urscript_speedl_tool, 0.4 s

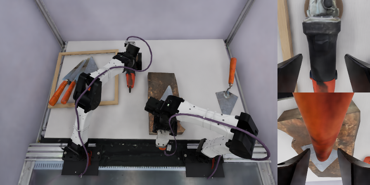R 100 842 283, -1 100 -3, -99 -1 16, 55. L -80 895 654, 0 74 68, 100 1 -1, 87. Camera 964, -3 88 47, 100 3 0

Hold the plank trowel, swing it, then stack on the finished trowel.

speedl(in_tool([0.001, 0.001, -0.001, 0.00, 0.00, 0.00]), a=5) # right
rq_move(98) # right
speedl(in_tool([-0.021, 0.000, 0.026, 0.00, 0.00, 0.00]), a=5) # left
rq_move(0) # left
